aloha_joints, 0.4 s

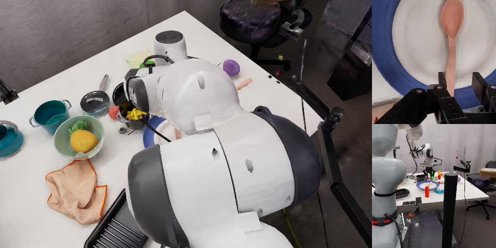R joints -22 30 -4 -103 3 133 -1, 588 -289 91, -1 1 -100, 46 89 0, 36. Camera 142 11 857, 43 -34 -83, -63 -78 -1
[-0.392, 0.528, -0.074, -1.793, 0.052, 2.328, -0.022, 0.41]

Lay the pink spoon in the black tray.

[-0.399, 0.556, -0.067, -1.854, 0.060, 2.424, -0.038, 0.41]
